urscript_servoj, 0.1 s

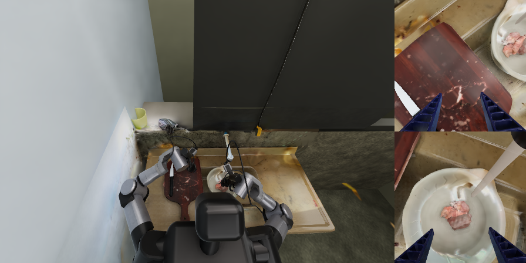R joints -39 -47 15 -136 -44 106 -56, 407 -185 226, 58 11 -80, 34 -93 12, 75. L joints -78 49 -41 -100 72 90 62, 467 63 272, 36 -27 -89, -58 -81 1, 55. Camera -76 64 1216, 68 -4 -73, -3 -100 3
servoj([-0.6850, -0.8197, 0.2704, -2.3780, -0.7674, 1.8443, -0.9758]) # right
rq_move(70) # right
servoj([-1.3577, 0.8545, -0.7237, -1.7400, 1.2605, 1.5629, 1.0782]) # left
rq_move(120) # left

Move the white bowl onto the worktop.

servoj([-1.0537, -0.8229, 0.6918, -2.2206, -0.8866, 1.9126, -0.7556]) # right
rq_move(93) # right
servoj([-1.3906, 0.9329, -0.6772, -1.6206, 1.3202, 1.6133, 1.1568]) # left
rq_move(117) # left
